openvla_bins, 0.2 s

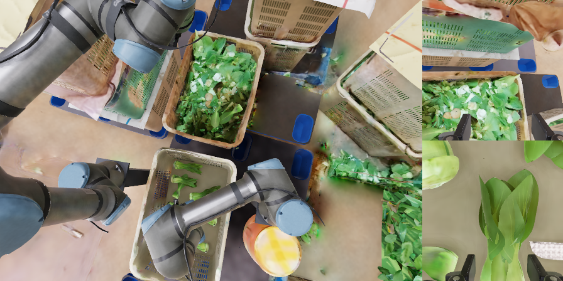R -237 460 1292, -3 17 99, -11 98 -17, 57. L -104 -352 587, -17 -33 93, 31 -91 -27, 65. Camera 1533, -6 -18 -98

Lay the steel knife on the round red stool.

129 127 119 128 128 128 168 128 128 128 128 128 128 191
